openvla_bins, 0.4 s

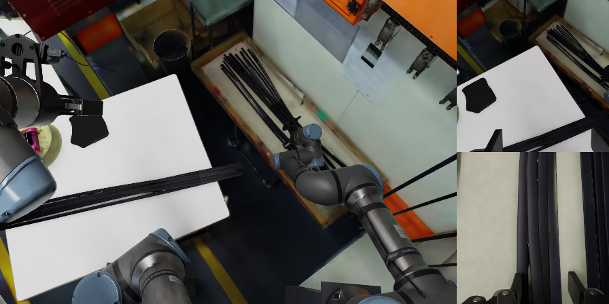R 321 -56 1698, -16 11 98, 80 -57 19, 50. L -302 -96 646, 9 -13 99, 99 11 -8, 88. Camera 1607, -4 -36 -93

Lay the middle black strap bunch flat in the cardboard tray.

128 127 127 128 128 128 255 144 130 121 126 126 144 255
